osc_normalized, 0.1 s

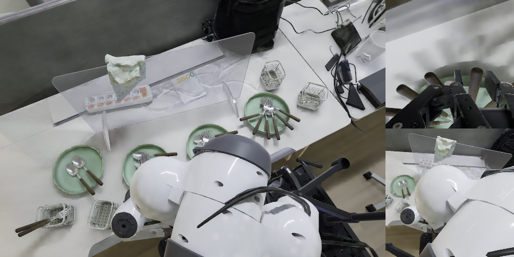R 324 283 47, 29 -12 -95, 35 94 -1, 36. Camera 138 173 1039, 34 -17 -92, -45 -89 0

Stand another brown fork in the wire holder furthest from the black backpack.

[0.000, -0.003, -0.002, 0.000, 0.000, 0.000, 0.20]
